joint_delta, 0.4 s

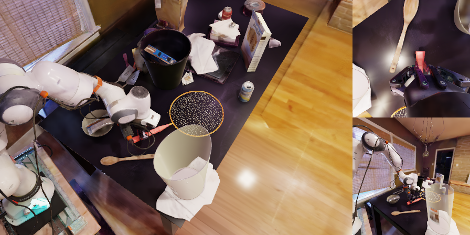R joints -4 24 -8 -126 7 143 1, 511 -106 64, -12 5 -99, 29 96 1, 25. Camera 236 -654 1174, 37 38 -85, 72 -69 0

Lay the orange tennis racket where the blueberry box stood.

R484577497608505461495475
